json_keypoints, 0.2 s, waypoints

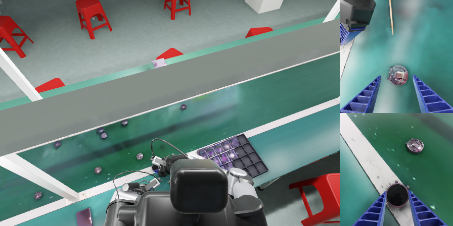R 357 140 24, 20 69 -69, 96 -28 0, 41. L 199 141 45, 30 -42 -86, -81 -59 1, 61. Camera -83 49 1292, 56 0 -83, -1 -100 0
{"right": {"points": [332.9, 56.8, 106.6, 327.7, 148.5, 23.5, 386.7, 131.6, 23.8]}, "left": {"points": [163.3, 191.1, 148.0, 166.1, 116.6, 45.5, 231.7, 164.9, 44.6]}}

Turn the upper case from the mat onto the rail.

{"right": {"points": [332.9, 56.8, 106.5, 333.1, 146.9, 23.4, 381.1, 133.1, 23.6]}, "left": {"points": [164.5, 188.2, 145.0, 166.7, 114.8, 41.4, 233.1, 163.6, 41.0]}}
